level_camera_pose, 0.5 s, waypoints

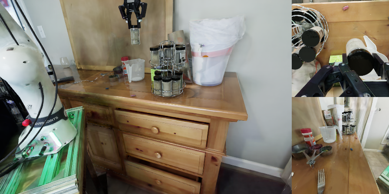R -58 22 792, -2 100 1, -91 -3 42, 45. Camera 354, -4 46 89, 100 9 0
R486505448498600501409497542045

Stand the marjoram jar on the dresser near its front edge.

R432537478498600501402497521005
